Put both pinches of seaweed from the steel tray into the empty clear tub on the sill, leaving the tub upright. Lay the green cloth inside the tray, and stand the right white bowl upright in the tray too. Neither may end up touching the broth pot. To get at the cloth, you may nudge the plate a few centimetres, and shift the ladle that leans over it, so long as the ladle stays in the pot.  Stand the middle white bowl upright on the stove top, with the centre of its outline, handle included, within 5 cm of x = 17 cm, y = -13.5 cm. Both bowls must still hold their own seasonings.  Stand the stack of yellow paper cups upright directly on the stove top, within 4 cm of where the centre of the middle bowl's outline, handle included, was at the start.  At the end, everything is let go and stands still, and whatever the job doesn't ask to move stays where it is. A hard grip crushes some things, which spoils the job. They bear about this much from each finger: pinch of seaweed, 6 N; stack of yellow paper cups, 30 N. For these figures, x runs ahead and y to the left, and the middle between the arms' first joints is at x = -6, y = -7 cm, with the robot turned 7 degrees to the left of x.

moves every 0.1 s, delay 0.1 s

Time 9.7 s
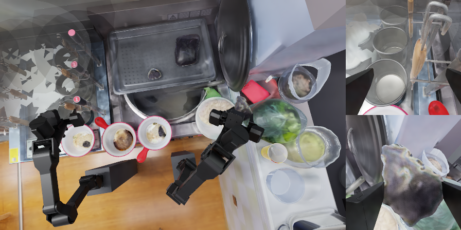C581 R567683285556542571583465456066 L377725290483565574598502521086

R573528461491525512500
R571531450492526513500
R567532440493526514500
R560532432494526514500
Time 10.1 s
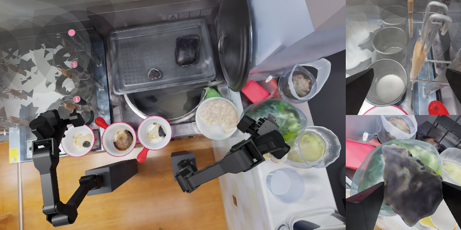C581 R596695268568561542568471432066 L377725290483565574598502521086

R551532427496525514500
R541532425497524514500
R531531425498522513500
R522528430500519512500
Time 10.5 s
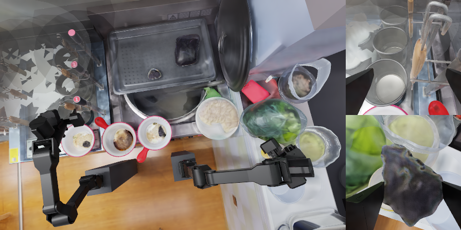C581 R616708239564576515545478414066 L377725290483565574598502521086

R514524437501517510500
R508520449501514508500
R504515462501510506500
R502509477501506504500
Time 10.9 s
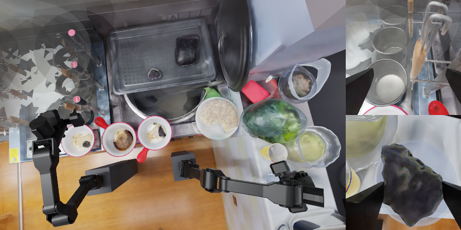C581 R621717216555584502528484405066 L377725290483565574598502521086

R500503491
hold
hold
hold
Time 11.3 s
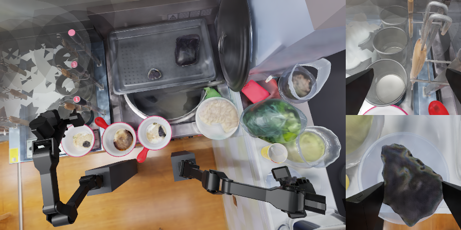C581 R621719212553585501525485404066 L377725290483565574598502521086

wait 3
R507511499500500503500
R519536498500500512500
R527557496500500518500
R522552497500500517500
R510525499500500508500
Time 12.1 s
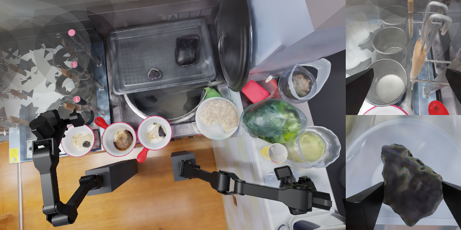C581 R628734211538593501527490404066 L377725290483565574598502521086

R502504499
hold
hold
hold
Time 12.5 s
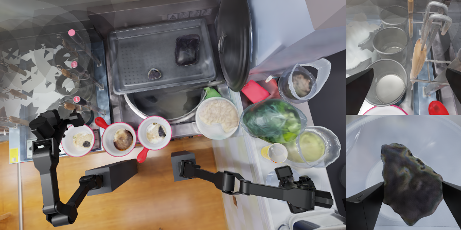C581 R630737211534594501527491404066 L377725290483565574598502521086

R500499500500500500519
R500499500500500500519
R499490500500500496508
R499482501500500493500
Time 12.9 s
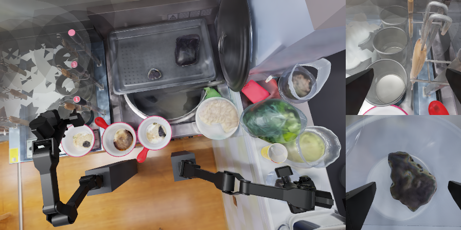C581 R630737211535594501527491404086 L377725290483565574598502521086

R497468501500500488500
R496457501500500484500
R486454510501498484500
R476458519502496485500
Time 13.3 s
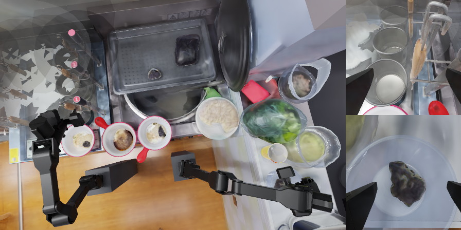C581 R628723211551586501526486404085 L377725290483565574598502521086

R470462526503495487500
R468463528504494488500
R467464528504494488500
R467465528504494488500
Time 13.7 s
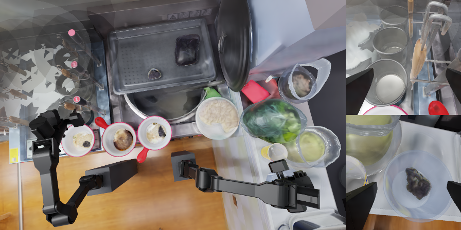C581 R617708221565575508530485406085 L377725290483565574598501521086

R467465529504495488500
R467464529504495488500
R467464528503495488500
R467464528503494488500
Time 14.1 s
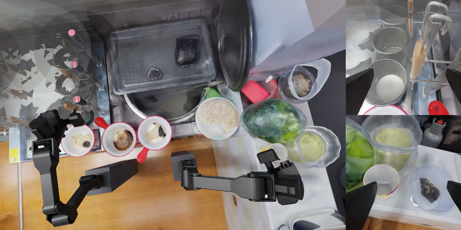C581 R604693233576562517534484407085 L377725290483565574598501521086

R467465527504494488500
R467465527504495488500
R475473520503497491500
R483481513502498494500
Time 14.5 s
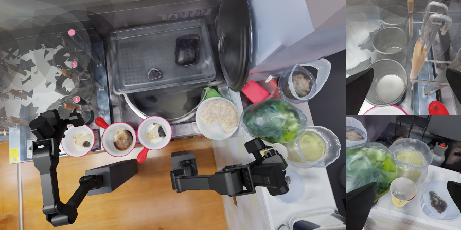C581 R591679244584548526538482409085 L377725290483565574598501521086

R492491506501499497500
R497497502
hold
hold
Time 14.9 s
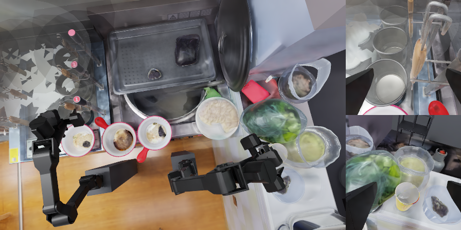C581 R588676247585544528539481410085 L377725290483565574598501521086

hold
R501501503500499501500
R504503511500496502500
R507508523500493503500
R510514537499489505500
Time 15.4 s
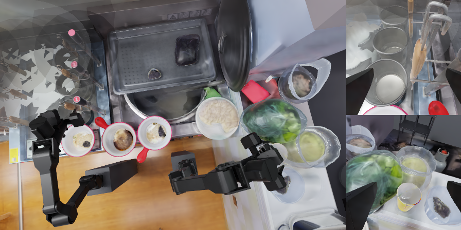C581 R589677249584546530542482411085 L377725290483565574598501521086

R509518549499486507500
R506522561498484508500
R500526572498481509500
R492531582497479509500
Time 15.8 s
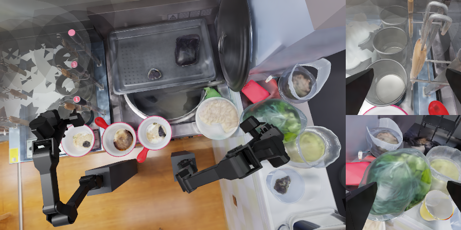C581 R591684270571554545561485422085 L377725290483565574598501521086

R481537588495478510500
R467541593494476510500
R452545594493475510500
R437549592492475509500
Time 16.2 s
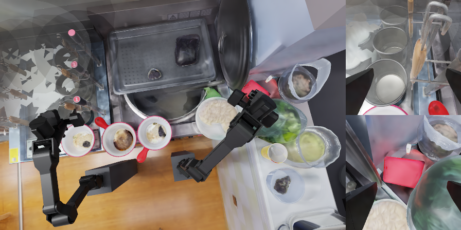C581 R580700305546566559584490446085 L377725290483565574598501521086

R424551586491475508500
R412554577490475507500
R402554565489475506500
R397554552489476504500
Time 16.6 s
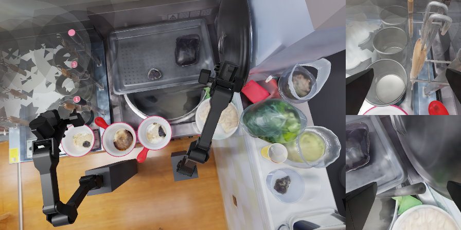C581 R548721338516578561598496480085 L377725290483565574598501521086

R395554538489478503500
R397552525490479502500
R403549513491481501500
R412544504492483501500
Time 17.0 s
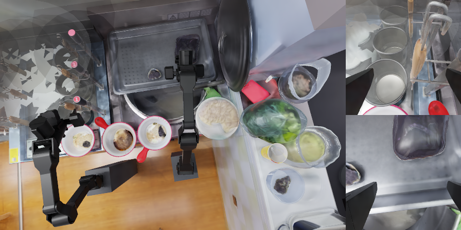C581 R506742351495586550599499512085 L377725290483565574598501521086

R425539497493486500500
R440531494494489500500
R456522494496492499500
R475513496498495500500
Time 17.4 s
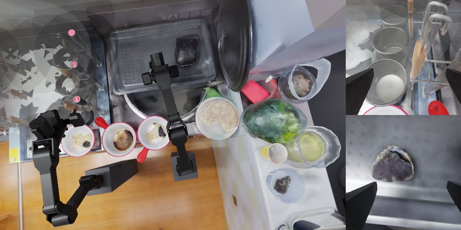C581 R478757349487591540595501530085 L377725290483565574598501521086

R491506498
R499501500
R501500500
hold
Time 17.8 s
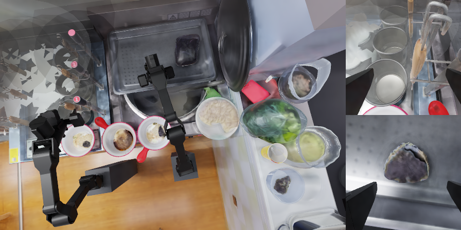C581 R474759348486591539595501533085 L377725290483565574598501521086

hold
hold
hold
R496514508
R489539521
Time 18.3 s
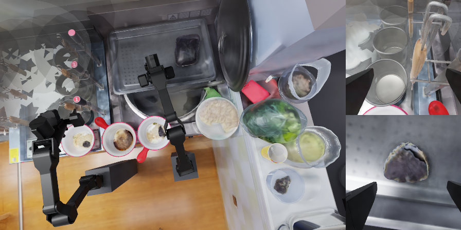C581 R474760348486591539594501533085 L377725290483565574598501521086

R489548523
R494529512
R499506503
hold
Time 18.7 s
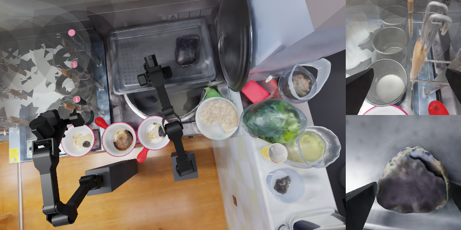C581 R470773354486591538594501533085 L377725290483565574598501521086

hold
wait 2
R499501500500499500483
R500503500500499500483
R500503500499500500495
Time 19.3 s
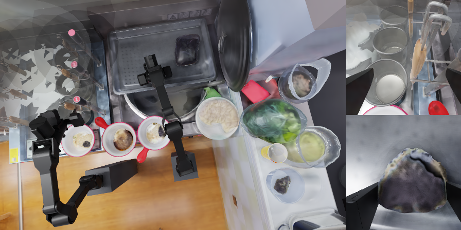C581 R470773354485591539594501533069 L377725290483565574598501521086

hold
hold
hold
hold
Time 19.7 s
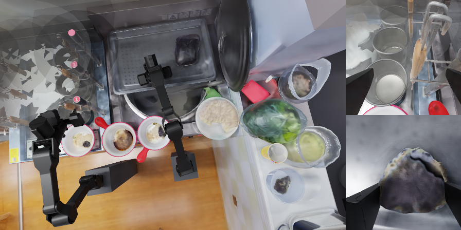C581 R471773354486591538594501533068 L377725290483565574598501521086

hold
R500490497
R501479496
R512466489503502499500
R522459482506505498500
R532459476508507498500
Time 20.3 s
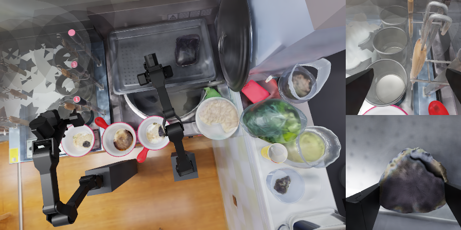C581 R473764351487591540595500532068 L377725290483565574598501521086

R536462474508508498500
R538464473508509498500
R538464473509509497500
R537464472509509498500
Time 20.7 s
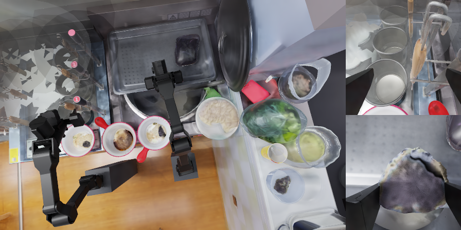C581 R487748341495586551598494521068 L377725290483565574598501521086

R538464473509509498500
R538464473509509498500
R538464472509509497500
R538464472509509497500
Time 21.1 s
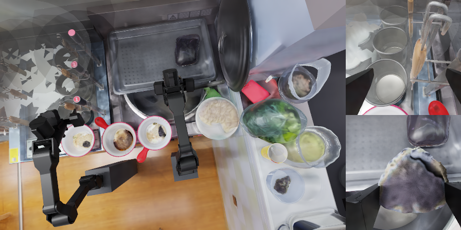C581 R502734331504578562599489507068 L377725290483565574598501521086

R538464472509509498500
R538465472508509498500
R537464472508509498500
R538464472509509497500
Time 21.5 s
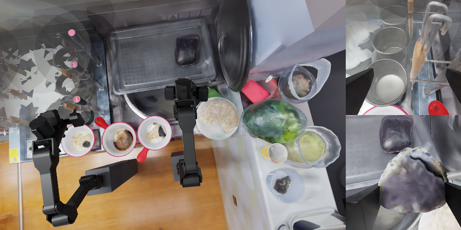C581 R517719321515570570599486493068 L377725290483565574598501521086

R538463472509509497500
R538464472509509497500
R537464472509509498500
R537463472509509498500
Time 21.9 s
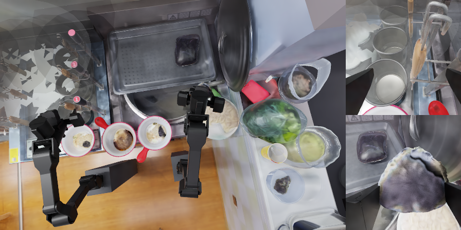C581 R532704310527560575596484478068 L377725290483565574598501521086

R537464472508508498500
R537464472509508497500
R536464472509508497500
R528472478507507498500
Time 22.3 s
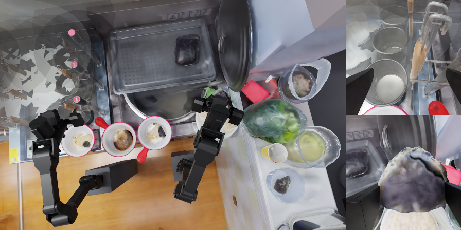C581 R550688298539548578592485463068 L377725290483565574598501521086

R520480485505505499500
R508491494
R503497497
hold
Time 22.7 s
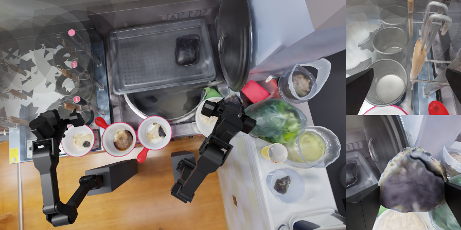C581 R555683295543544579590486459068 L377725290483565574598501521086

hold
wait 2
R503501499499501500500
R512503498498503501500
R525507495496508502500
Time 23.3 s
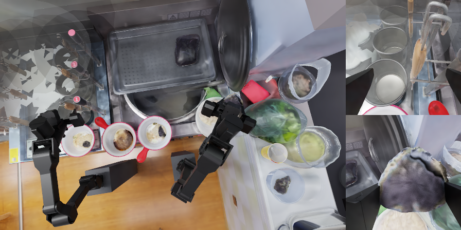C581 R556683294543545578590486458068 L377725290483565574598501521086

R537512491494512504500
R547515484493515505500
R556518477492517506500
R561522469492519508500
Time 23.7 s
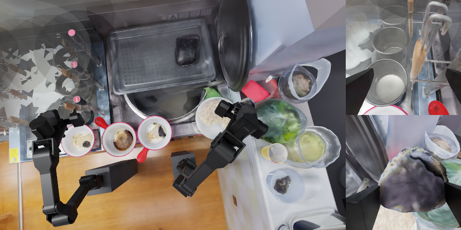C581 R572688290553554565582487444068 L377725290483565574598501521086

R564524458492522510500
R564526448492523511500
R561527438493524512500
R556530431494524513500
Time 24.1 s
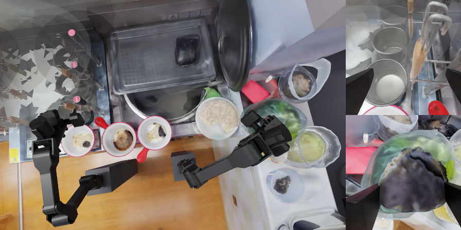C581 R598698271561568541562490423068 L377725290483565574598501521086

R547529425496523513500
R539529423498523513500
R530528423499521512500
R520525428500519511500
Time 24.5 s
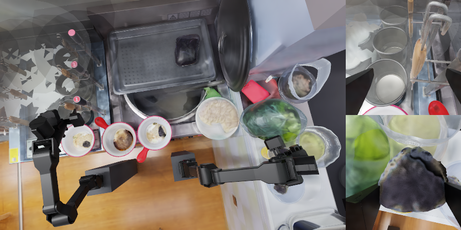C581 R616710242557580517536495407068 L377725290483565574598501521086

R512522436501516510500
R507518447501514508500
R504514460501510506500
R502508477501506503500
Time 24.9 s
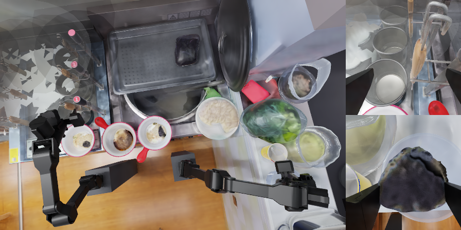C581 R621718217549587507514499401068 L377725290483565574598501521086

R500503491
hold
hold
hold
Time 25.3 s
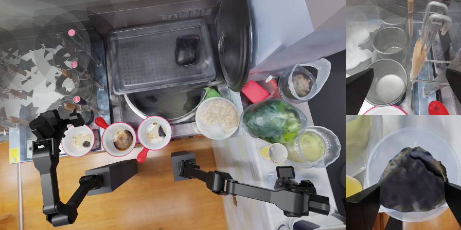C581 R621719213547588505511500401068 L377725290483565574598501521086

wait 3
R510519499499498504500
R526556496498493512500
R529570495498492515500
R516543497500495509500
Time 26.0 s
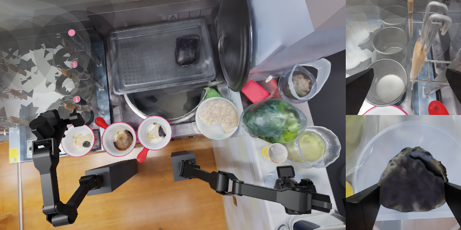C581 R628737212535593508519501402068 L377725290483565574598501521086

R503509499
R499497500
hold
hold
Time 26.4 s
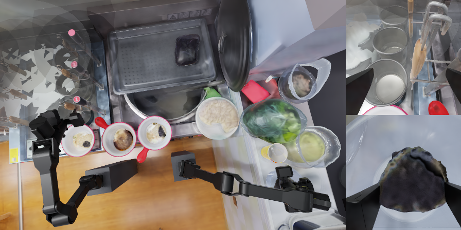C581 R629739212534594508520501402068 L377725290483565574598501521086

hold
R500500500499501500509
R500500500500501500509
R499490500501500496500
